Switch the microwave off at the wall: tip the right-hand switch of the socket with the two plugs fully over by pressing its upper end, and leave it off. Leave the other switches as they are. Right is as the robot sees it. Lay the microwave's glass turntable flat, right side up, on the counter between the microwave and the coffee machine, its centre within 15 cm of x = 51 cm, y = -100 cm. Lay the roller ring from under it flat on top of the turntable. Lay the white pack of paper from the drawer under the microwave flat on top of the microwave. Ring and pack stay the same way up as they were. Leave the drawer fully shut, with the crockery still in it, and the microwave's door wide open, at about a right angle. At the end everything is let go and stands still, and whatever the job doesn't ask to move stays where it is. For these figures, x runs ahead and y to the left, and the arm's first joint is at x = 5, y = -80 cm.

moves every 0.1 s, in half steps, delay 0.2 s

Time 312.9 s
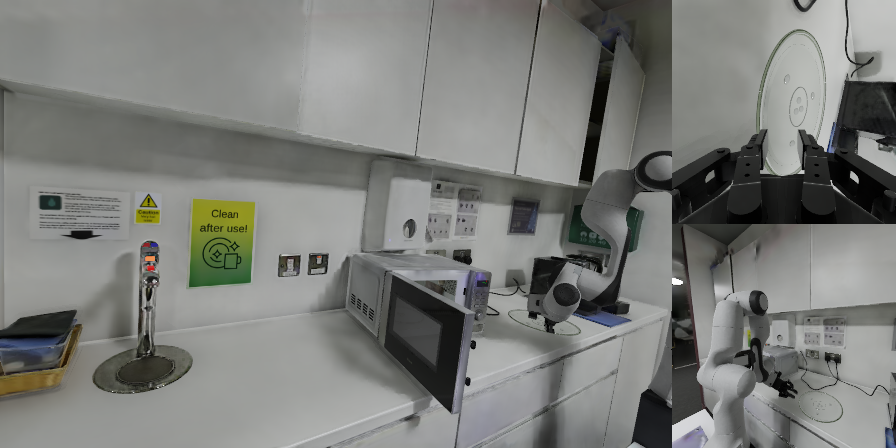C505 R719608558540553575525415547029e734466488

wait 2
R474498486503504509500
R445494473506506517500
R427490465509508520500
R458492477507506512500
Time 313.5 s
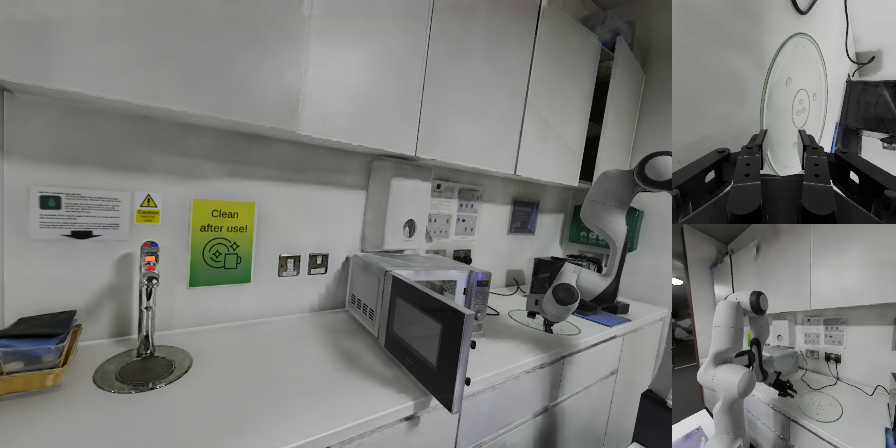C505 R716609557538554575530416545029e733466488

R465494481506506511500
R455496476508508516500
R430492466509508520500
R455494476506506511500
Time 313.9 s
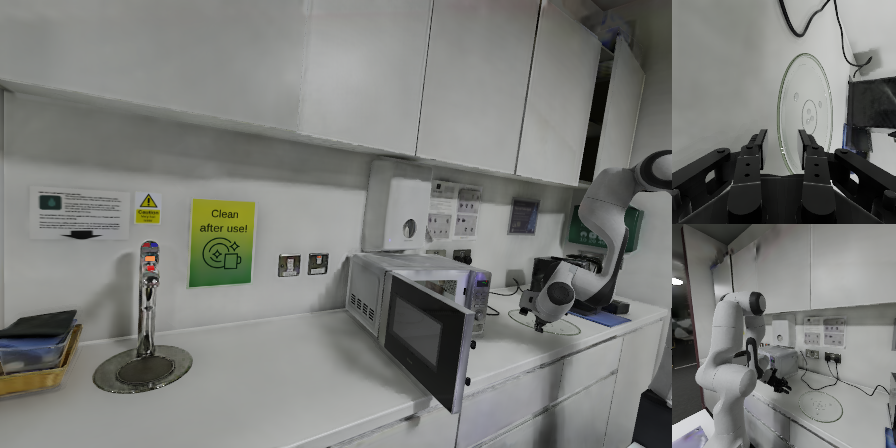C505 R705607552536554576541418539029e731466485

R463496481506506511500
R454496479508508516500
R432492465509508520500
R456494473507506512500
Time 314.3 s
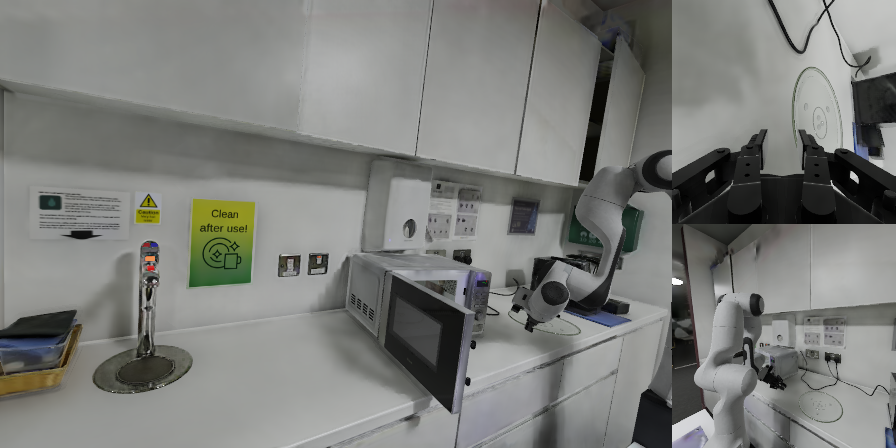C505 R695606547533554577553422533029e728467484

R461496480507506512500
R454496479508508516500
R430492466509508518500
R457492475506506511500
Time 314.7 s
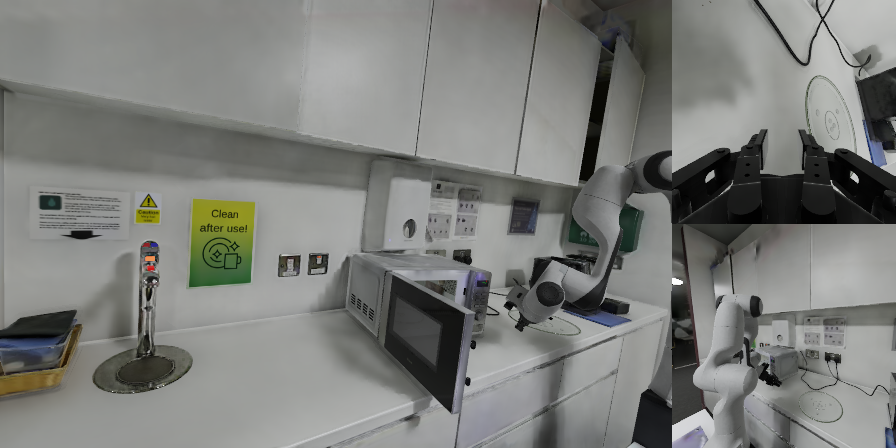C505 R684605542530554579563427526029e725468482

R463494480507506512500
R454496479508508516500
R432494465509506520500
R457496475506506511500
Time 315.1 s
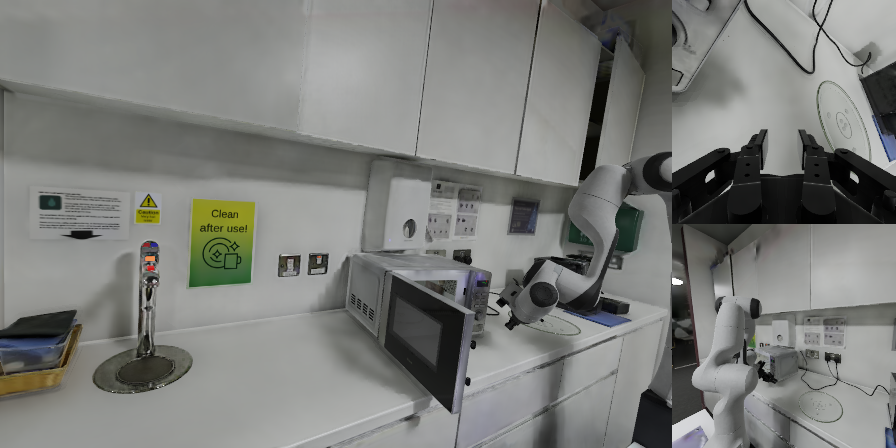C505 R675604537528553580571433520029e721469481

R463494481506506511500
R452492479508508516500
R430492466509508520500
R459496475507506512500
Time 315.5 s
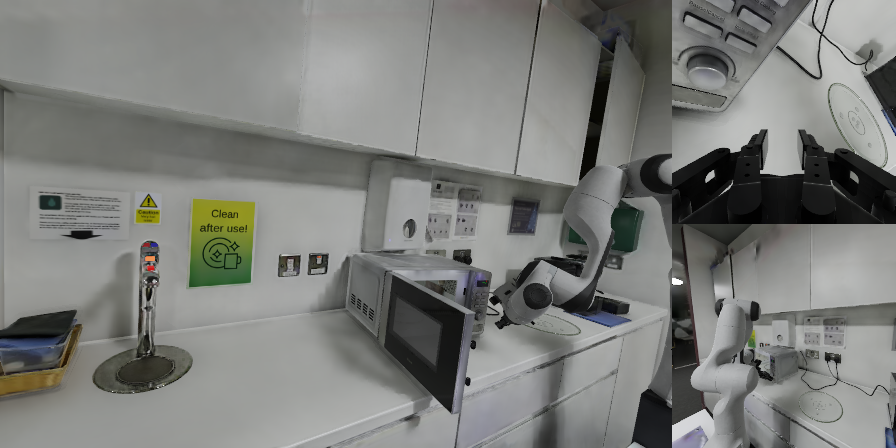C505 R663603532524552582580442513029e716472480

R463496481506506511500
R454494479508508516500
R432492465509508520500
R456496473507506512500
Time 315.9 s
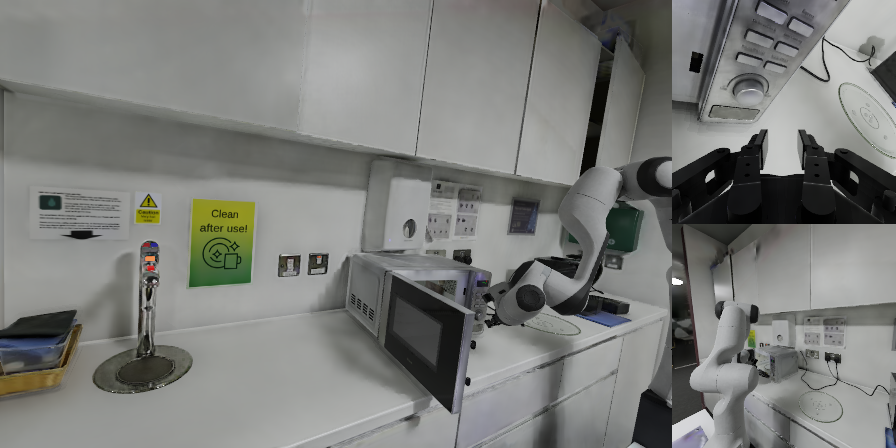C505 R652601527522551583587452507029e712475480

R462494482506506511500
R453492481508508516500
R431492468509508520500
R458496473506506511500
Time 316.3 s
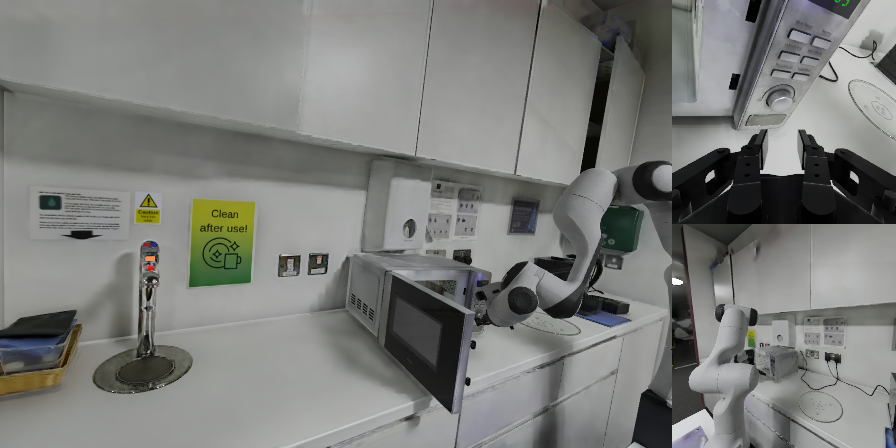C505 R641600522520549585593462500029e707478478

R459498487506506511500
R447496494509508518500
R435496490511506517500
R439502501510504516500
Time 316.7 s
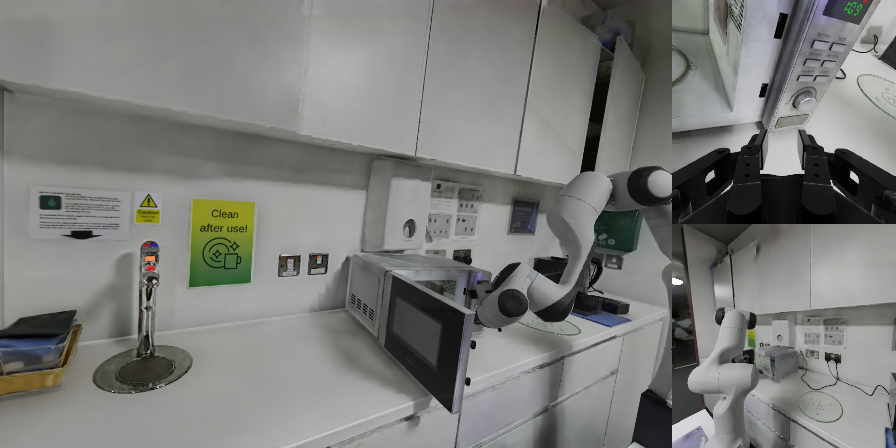C505 R633599518519547586596471495029e702482477

R439504520511504517500
R448504527507502512500
R457510533507500508500
R459508540508500510500
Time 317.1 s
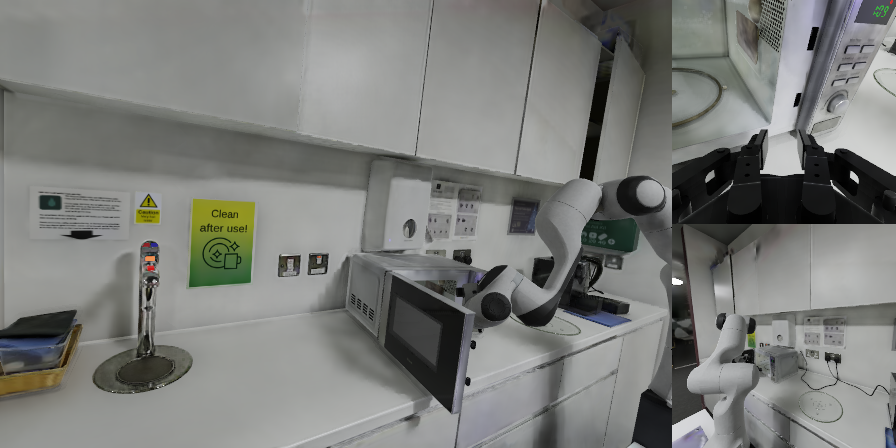C505 R618600519515543589599487489029e695490477

R454508549508500510500
R469508533504500505500
R479506523503498503500
R480502520503498503500
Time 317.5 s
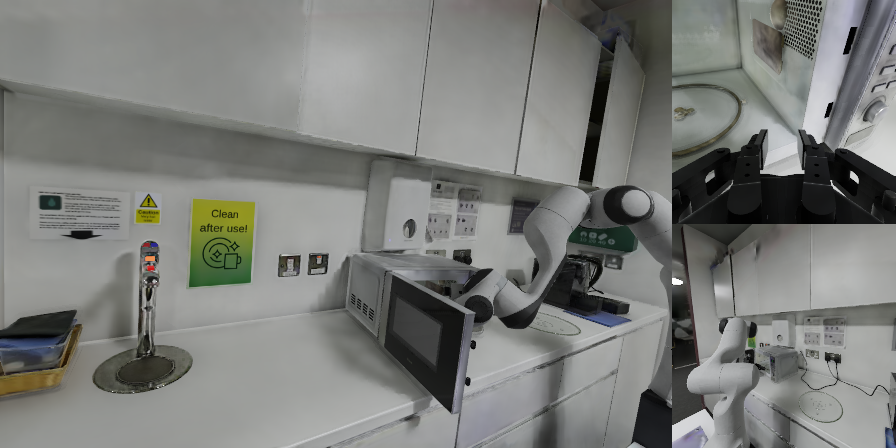C505 R610602528513540591599494488029e691496478

R476504528504498505500
R481508524
R487504516501500504500
R489500510
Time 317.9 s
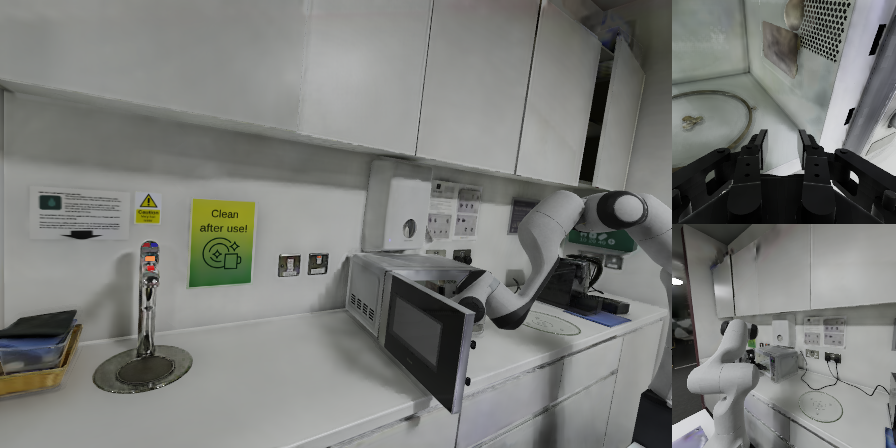C505 R606603532511539591599496489029e689499480

R489500510
R489502510503498501500
R490502512
R491502512
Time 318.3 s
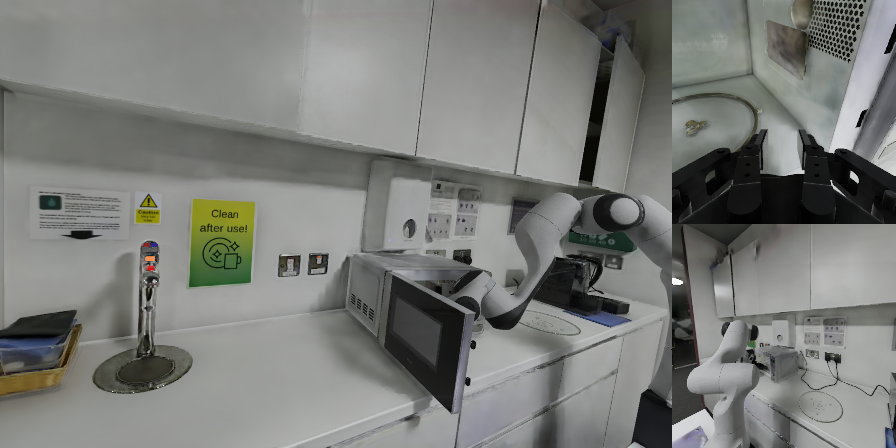C505 R604604535511538592599499489029e688501481

R494502507
R494498502
hold
hold
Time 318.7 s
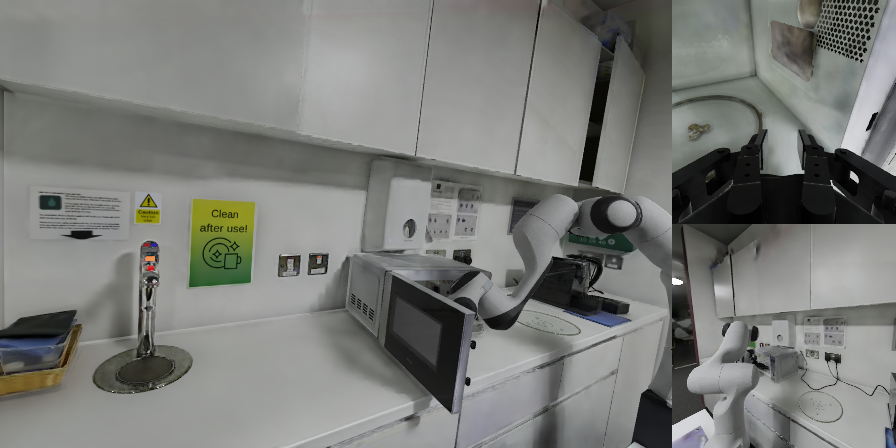C505 R602604537510538592599499489029e687503481

hold
R487504524
R477510549
R472518563
R476520556
R484510525
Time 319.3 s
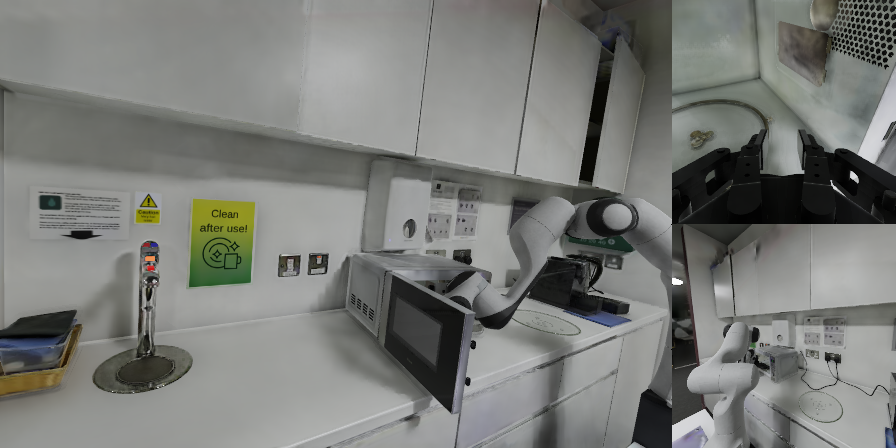C505 R600605544510538592599499489029e686505483

R487514517
R489520517
R490520521
R495514510
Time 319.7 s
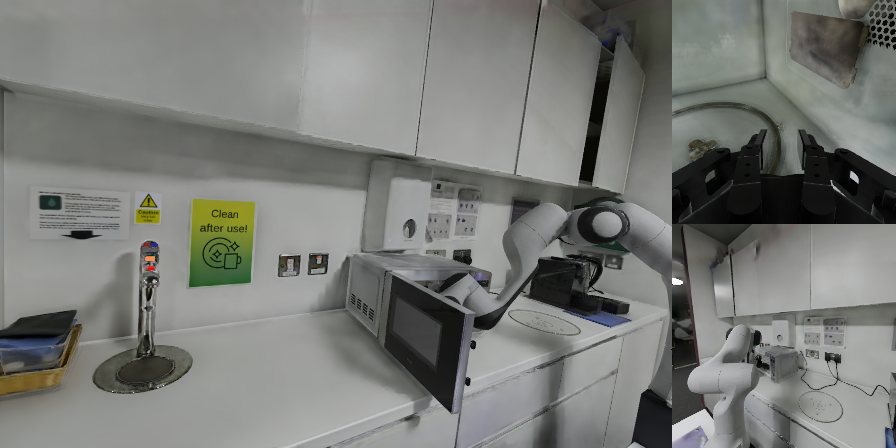C505 R597608550510538592599499489029e685511485

R498506501
R497504499501500502472
R500504500501500502472
R498500501500500500475
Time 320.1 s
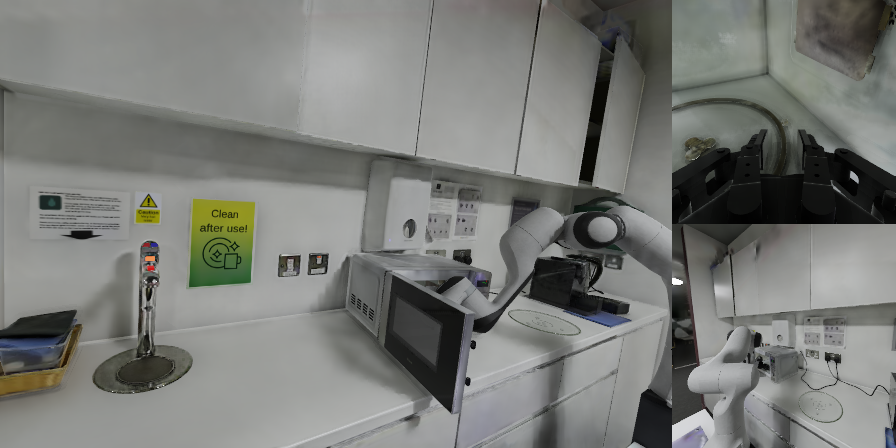C505 R596611552510538592599499489027e684514486

R500500500500500500484
R500500500500500500493
R500500500500500500494
R500500500500500500494
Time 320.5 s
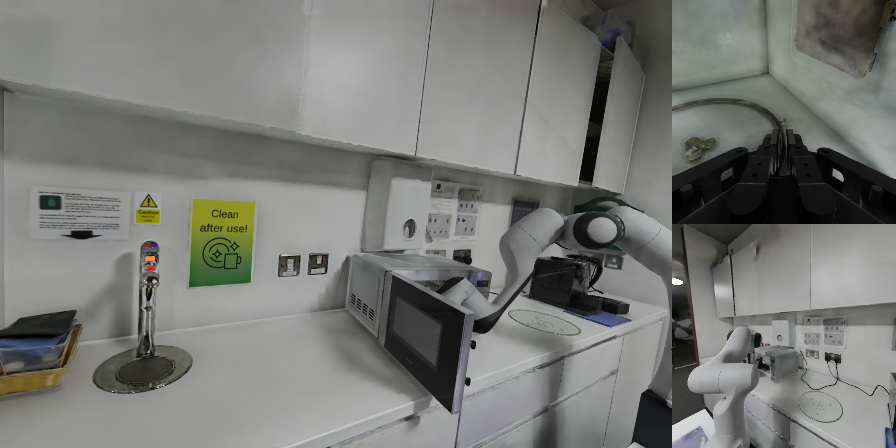C505 R596612552510538592599500490006e684514486

R500500500500500500494
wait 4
R502482495
R505462490
R505466492
R505486496
R503506501
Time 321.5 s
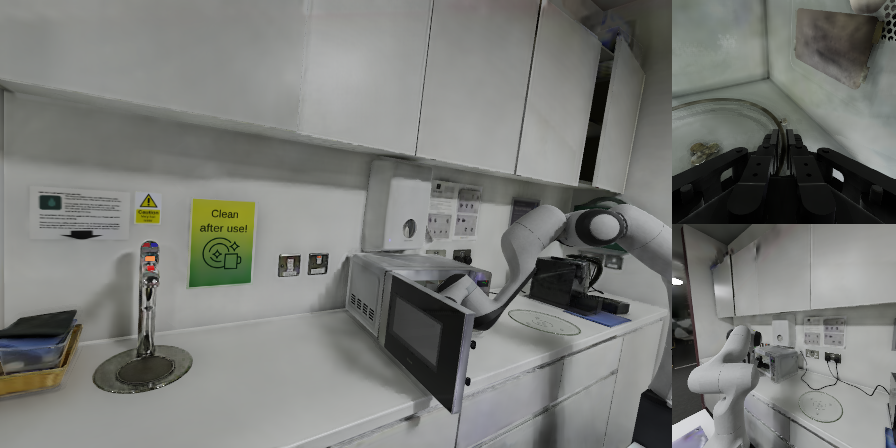C505 R596607551509538592599500490006e684512486

R501504502
R496492501
R500496500
hold
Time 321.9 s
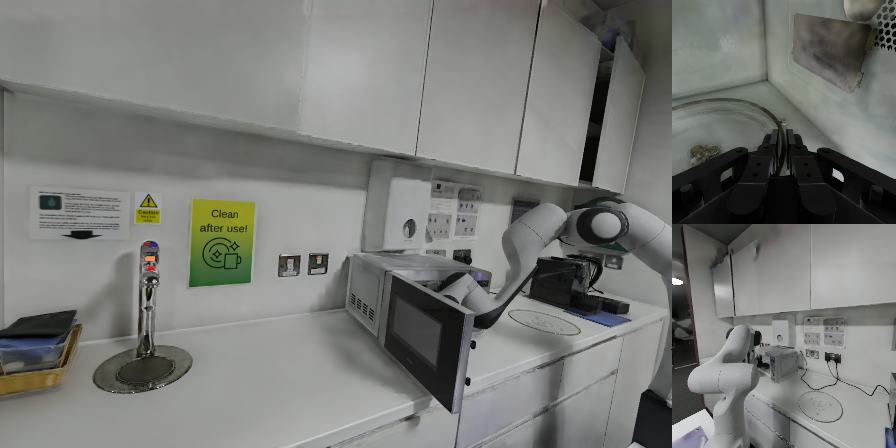C505 R596607551510537592599500489006e685511486

hold
hold
hold
hold
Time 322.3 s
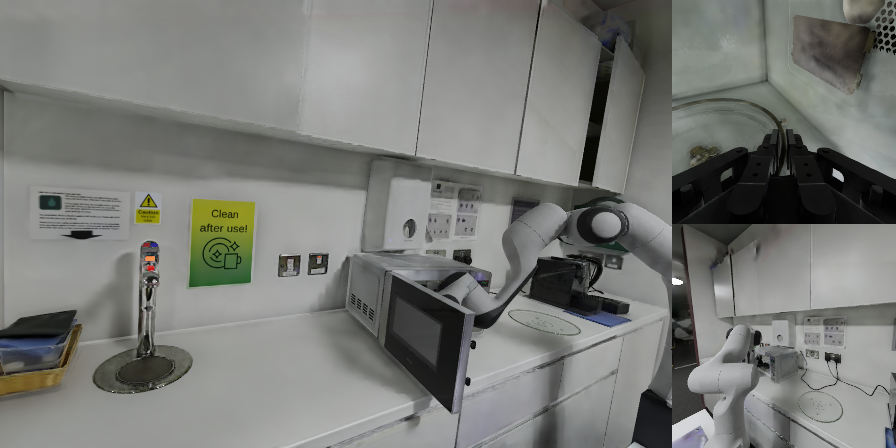C505 R596607551510538592599500489006e685510485

hold
R511496472
R524492444
R527492441
R529492445
R529496451
R532494442
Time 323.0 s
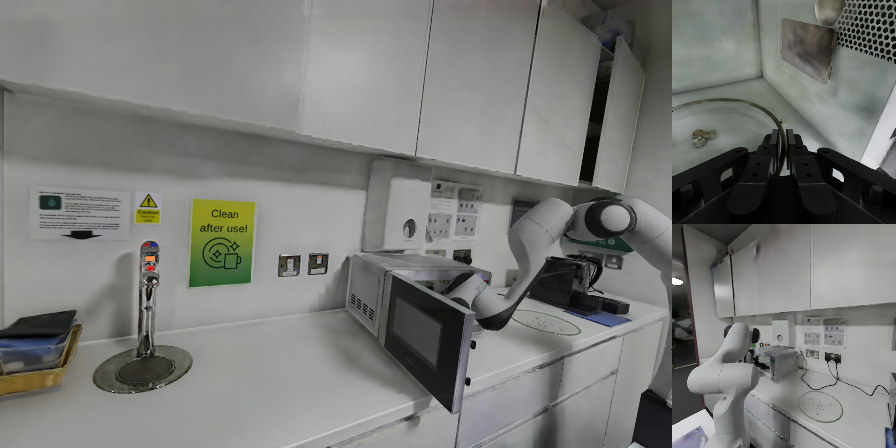C505 R600606541509537592599500490006e686505482

R533490433
R534492434
R537496438
R524496459
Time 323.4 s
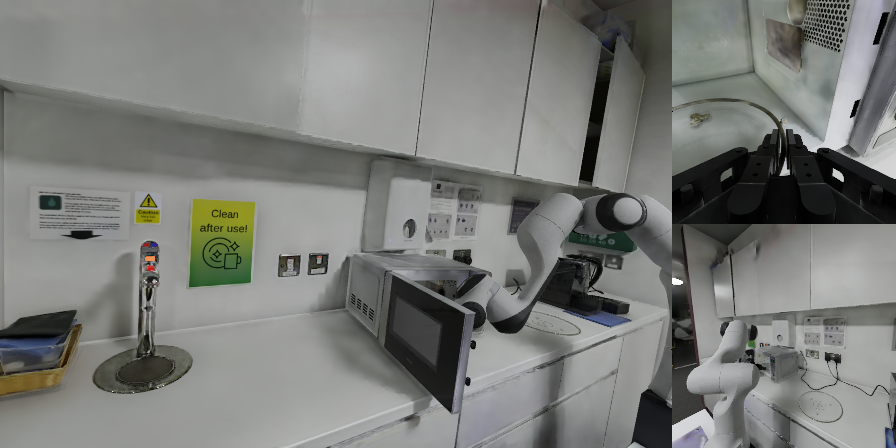C505 R605604529509537592599500490006e688500478

R526496461
R532496454
R542494436
R528492454
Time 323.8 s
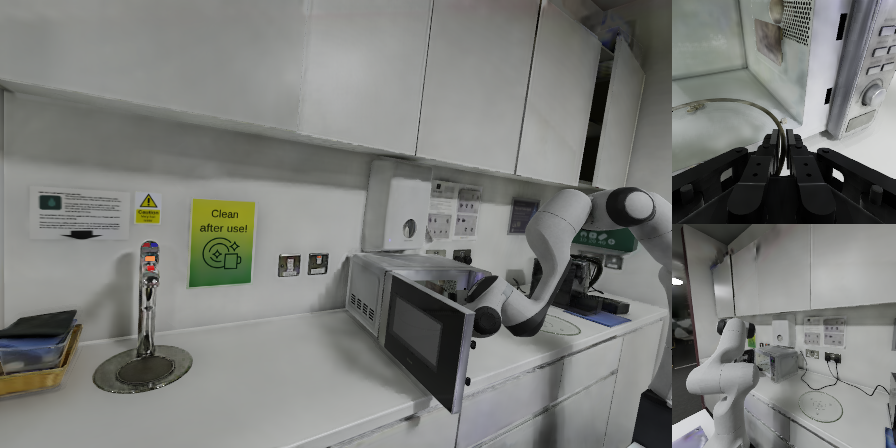C505 R611603520510537592599500490006e690497475

R533494469500504500494
R548498474500508500494
R565496457499508498494
R566492454500506500494
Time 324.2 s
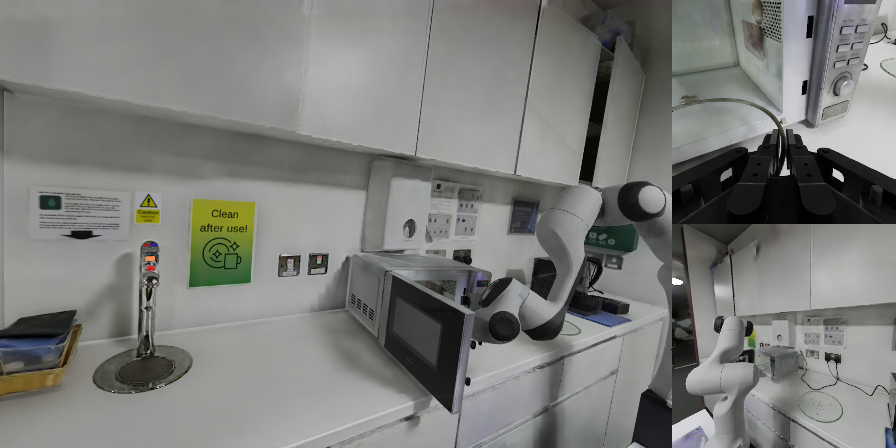C505 R616602511510537592599500489006e692493472

R567494467500508500494
R570496475500508500494
R546498481
R548496480498506501494
